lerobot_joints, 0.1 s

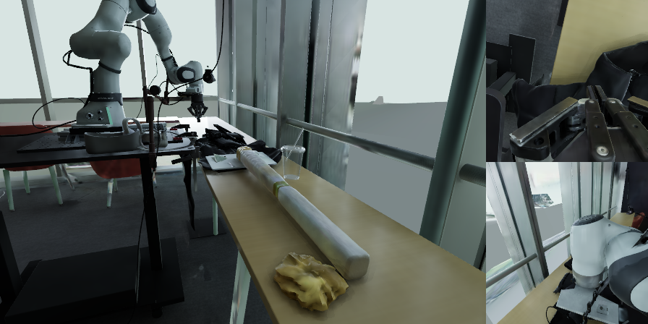R joints 66 37 -23 -121 27 153 97, 428 363 156, 2 -2 -100, 96 27 1, 5. Camera 258 -1316 372, 25 93 -28, 96 -26 0
{"j1.pos": 66.4, "j2.pos": 37.0, "j3.pos": -23.5, "j4.pos": -121.1, "j5.pos": 26.8, "j6.pos": 152.8, "j7.pos": 96.8, "grip.pos": 6}

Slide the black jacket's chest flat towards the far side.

{"j1.pos": 65.6, "j2.pos": 40.5, "j3.pos": -22.6, "j4.pos": -117.3, "j5.pos": 29.3, "j6.pos": 152.2, "j7.pos": 100.6, "grip.pos": 0}
